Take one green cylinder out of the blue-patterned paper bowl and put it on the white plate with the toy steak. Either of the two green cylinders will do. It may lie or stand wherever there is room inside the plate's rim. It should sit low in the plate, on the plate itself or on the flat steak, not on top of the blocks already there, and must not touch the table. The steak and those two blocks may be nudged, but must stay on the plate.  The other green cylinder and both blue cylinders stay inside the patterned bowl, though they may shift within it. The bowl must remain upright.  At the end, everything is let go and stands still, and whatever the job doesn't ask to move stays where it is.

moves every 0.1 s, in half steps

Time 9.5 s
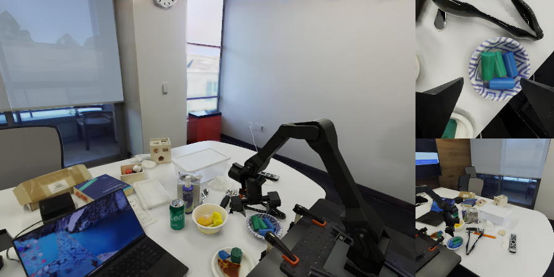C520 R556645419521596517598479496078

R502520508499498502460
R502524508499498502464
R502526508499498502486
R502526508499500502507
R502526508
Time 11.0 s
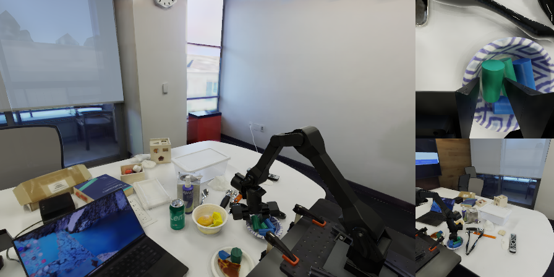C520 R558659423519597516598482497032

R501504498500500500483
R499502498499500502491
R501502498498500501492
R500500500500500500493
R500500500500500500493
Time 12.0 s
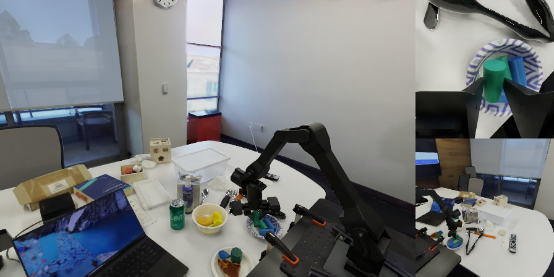C520 R557651422518597516598482497026

R492426494
R495454497
R498484499
hold
hold
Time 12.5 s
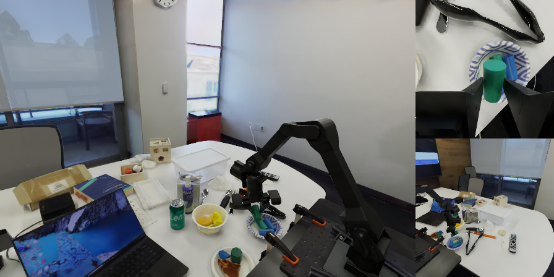C520 R556644421518597516598482497026

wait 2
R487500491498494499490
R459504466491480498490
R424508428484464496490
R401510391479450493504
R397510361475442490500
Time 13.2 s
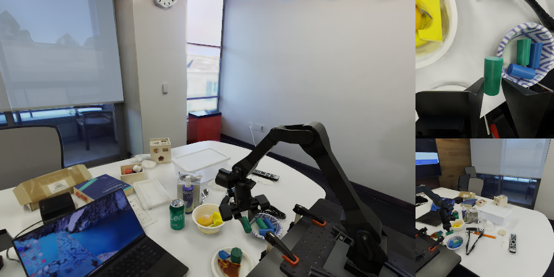C520 R540646405518598510595480525017

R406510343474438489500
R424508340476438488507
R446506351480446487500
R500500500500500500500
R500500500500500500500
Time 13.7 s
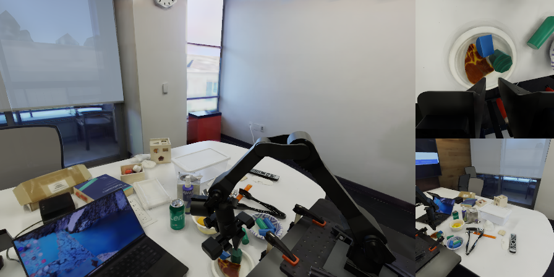C520 R527647381523597503580480557018

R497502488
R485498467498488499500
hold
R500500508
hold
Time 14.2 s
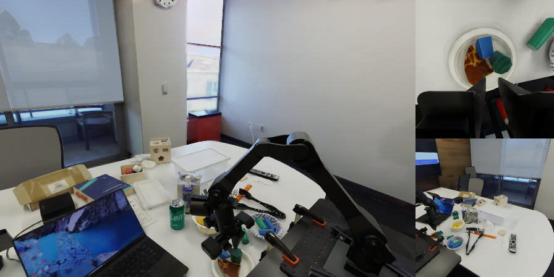C520 R526647378523597503577480561018

hold
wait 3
R512504536509518504500
R542514615530560510500
R581520672544594515500
R583516647539584512500
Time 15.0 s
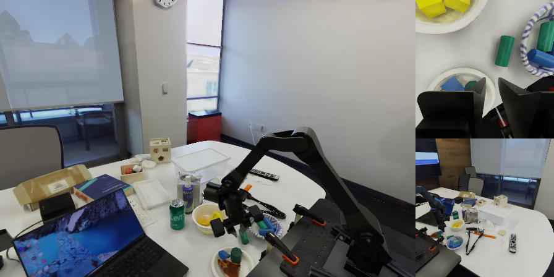C520 R537650401520597514596478518018

R544506567518540505500
R509500510504508501500
hold
hold
hold
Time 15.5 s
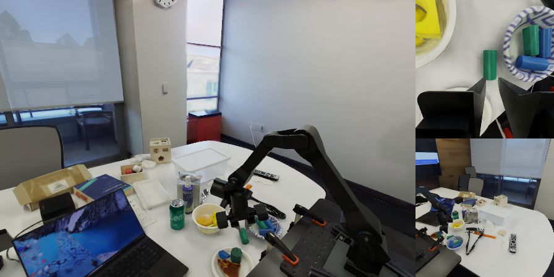C520 R540650404520597516597478507018

hold
hold
R501510504500500500518
R504522507499500502518
R505518505498500501509
R505518503
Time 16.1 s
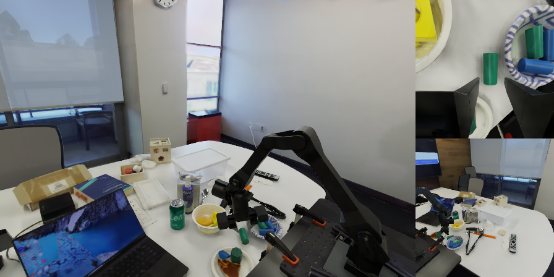C520 R541653406519597516598479507037

R502524506501500502500
R503518503
R503518503
R505524503
R505520503
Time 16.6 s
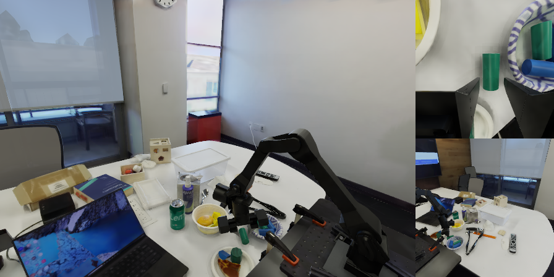C520 R542658407519597516598479507036

R503518503
R505524503
R504518501
R502516501
R502518501
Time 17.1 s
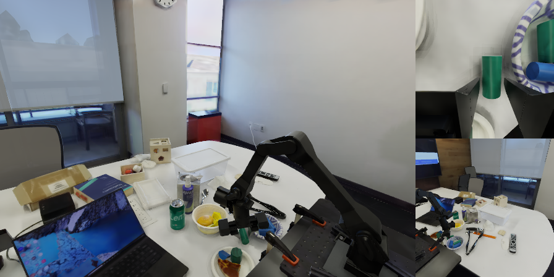C520 R543663407519597516598480506036

R502514501
R501508502
R501502502501500502476
R502502499500500500476
R499500498500500500486
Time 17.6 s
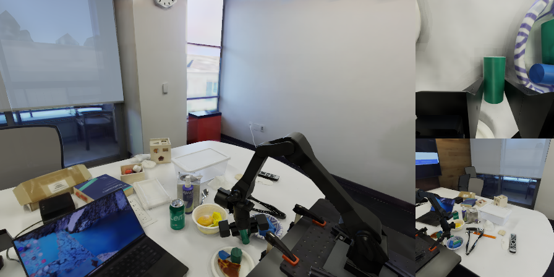C520 R543664408519597516598480506025

R499500498500500500487
R500500500500500500487
R500500500500500500487
R498490499
R497480497
R495456495
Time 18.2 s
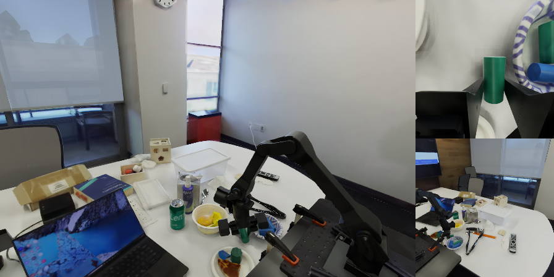C520 R542661407518597516598480507025

R494436493
R497420497
R501414498
R500446500
R500482500
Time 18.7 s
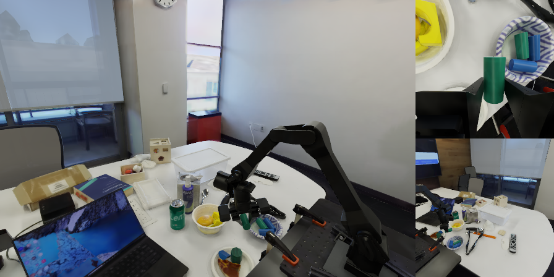C520 R542645407519597516598480507025

hold
hold
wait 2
R493498491498498499490
R474490466497488497490
R452480432498478492490
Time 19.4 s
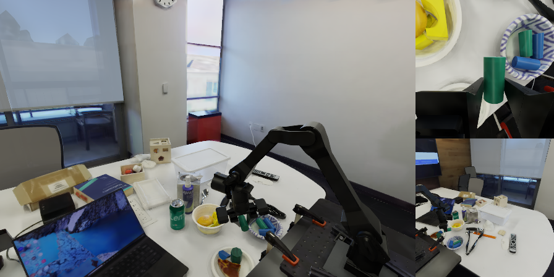C520 R538644402519597516597479512025

R441472400497468490490
R441464384497464488490
R449464377498462486490
R462464386501464487490
R478470405501472489490
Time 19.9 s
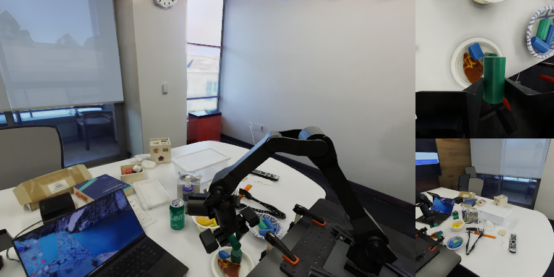C520 R526636374524595521586469541025

R488480441500484494490
R495492476501494498490
hold
hold
hold
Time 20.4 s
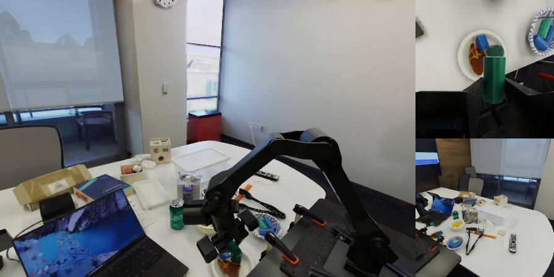C520 R524634369524594523583468545025

hold
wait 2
R500512500
R502524499499498498490
R504520501
R502520501499500498490
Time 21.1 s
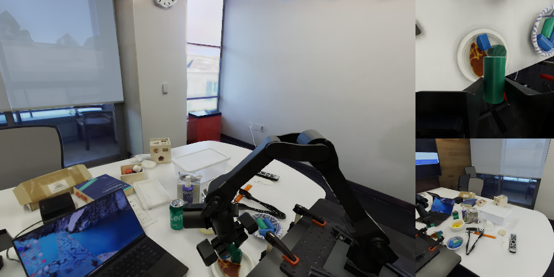C520 R524638369525594523583467545025

R502524499499500498490
R502520499
R500520500
R502526499498500499490
R502520499
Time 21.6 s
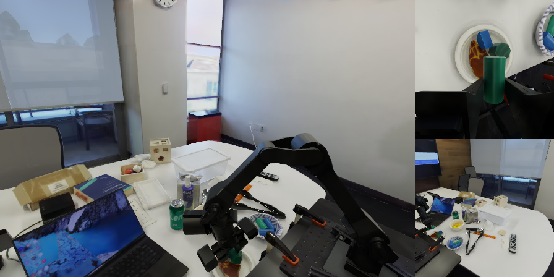C520 R525643369526594522583466545025

R502520501
R502524501499500498490
R502520499
R502518499
R498520501
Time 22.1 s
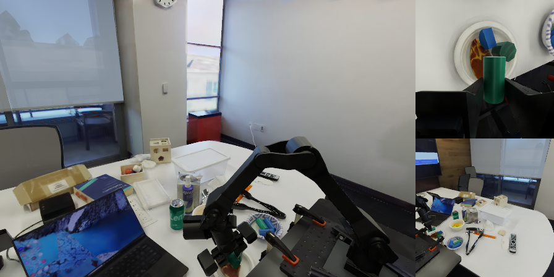C520 R525648369527594522582466545025

R502522499
R502520499499500498490
R502518499
R500516500
R500514500
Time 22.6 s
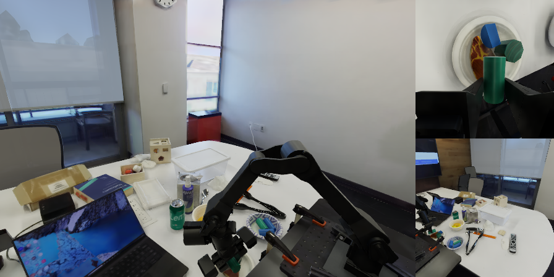C520 R526652369528594522582465545025

R500508500
R500508500
R502510499
R500510500
R500512500
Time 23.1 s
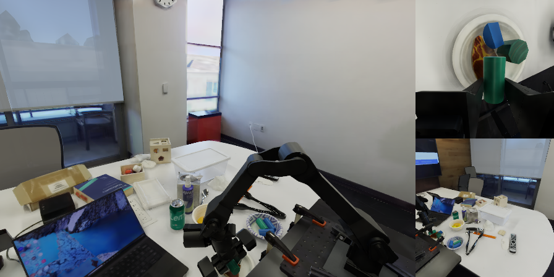C520 R526655369527594522582465545025

R500510500
R500510500
R500510500
R500510500
R498508501
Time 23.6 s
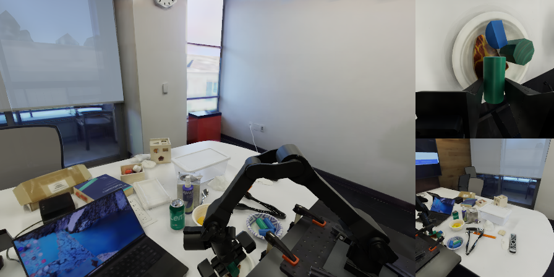C520 R526657369527594522582466545025

R500510500
R500510500
R500510500
R500506500
R500504500
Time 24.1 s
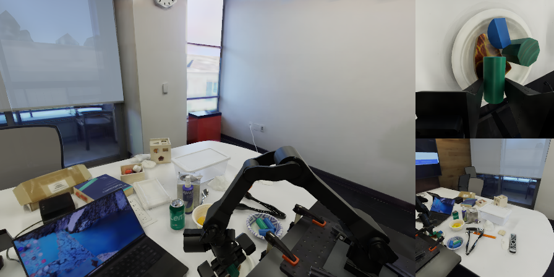C520 R526659369527594522582466545025

hold
hold
hold
R500500500500500500519
R500500500500500500519
R502502499499500498515
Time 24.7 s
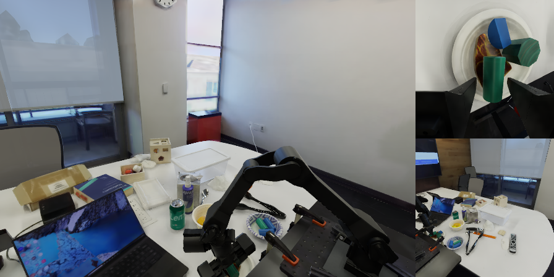C520 R525659369527594522582465545045

R500500500
hold
hold
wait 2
R495480495
R488458493
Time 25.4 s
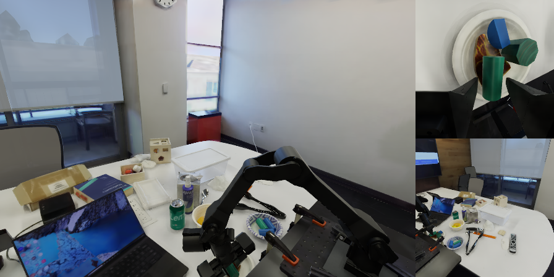C520 R525657369528593521582465545042

R484428488501500502540
R484408488501500502540
R484400488500500500530
R487402489500500500509
R492442494
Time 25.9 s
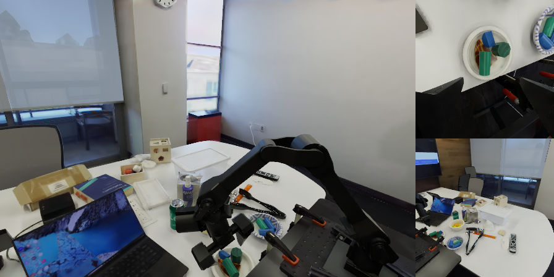C520 R521635366528594522582465546085

R499482498
hold
hold
hold
hold
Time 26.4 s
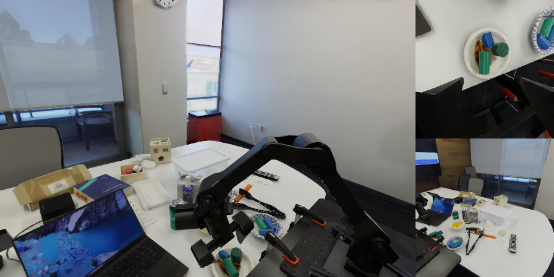C520 R521634366527594522582466546085

hold
hold
hold
hold
hold
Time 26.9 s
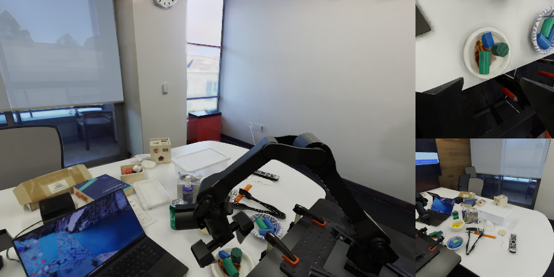C520 R521634366527594522582466546085

hold
hold
hold
hold
hold
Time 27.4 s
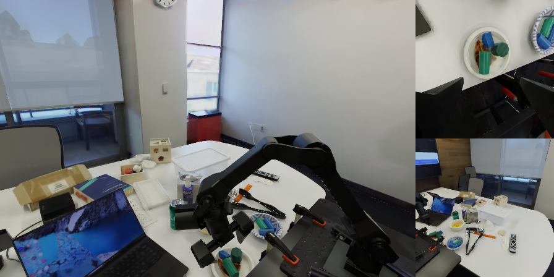C520 R521634366527594522582465546085

done
